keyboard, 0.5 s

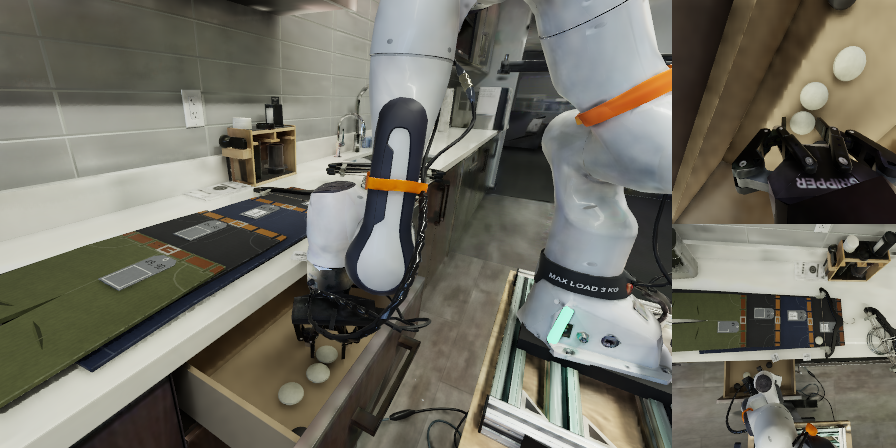R 1 484 508, 0 100 0, -100 0 1, 56. Camera 523, 1 37 93, 100 -3 0

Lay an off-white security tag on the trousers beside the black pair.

> d4 r38 s3 x26
